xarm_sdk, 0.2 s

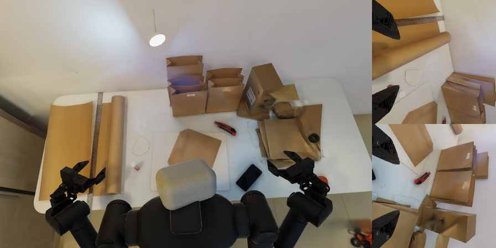R 273 -445 262, 76 31 -56, 39 -92 1, 92. L 295 432 235, 74 -34 -58, -41 -91 1, 92. Camera 19 -11 1317, 39 -1 -92, -6 -100 -2
right.set_servo_cartesian([272.6, -444.5, 261.6, 178.5, -55.6, 24.0])
right.set_gripper_position(850)
left.set_servo_cartesian([294.8, 432.2, 234.9, 178.6, -54.9, -22.9])
left.set_gripper_position(850)

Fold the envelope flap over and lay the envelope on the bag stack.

left.set_servo_cartesian([333.5, 390.3, 218.3, 174.6, -56.7, -24.6])
